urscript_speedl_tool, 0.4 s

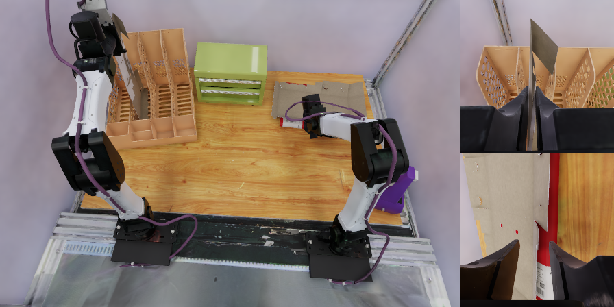R 354 830 618, 61 63 49, -12 68 -73, 38. L -355 533 717, -15 20 97, 99 -1 15, 6. Camera 895, 0 87 50, 100 0 0

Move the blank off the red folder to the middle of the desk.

speedl(in_tool([-0.017, -0.002, 0.027, 0.00, -0.03, 0.00]), a=5) # right
rq_move(148) # right
speedl(in_tool([0.005, 0.000, -0.006, 0.00, 0.00, 0.00]), a=5) # left
rq_move(173) # left
